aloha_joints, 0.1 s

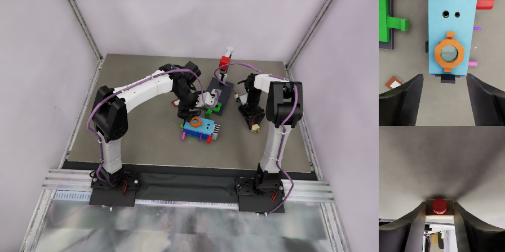R joints 4 123 85 -66 6 -20, 306 -314 15, -25 -11 -96, 41 -91 0, 38. L joints -42 110 96 -59 24 55, 281 -2 137, -8 -48 -88, -98 18 -1, 64. Camera -192 -1 869, 49 1 -87, 4 -100 2
[-0.735, 1.922, 1.682, -1.037, 0.412, 0.955, 0.73, 0.062, 2.143, 1.491, -1.157, 0.101, -0.346, 0.43]

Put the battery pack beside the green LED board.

[-0.721, 1.907, 1.671, -1.007, 0.462, 0.935, 0.73, 0.063, 2.126, 1.510, -1.191, 0.100, -0.345, 0.27]
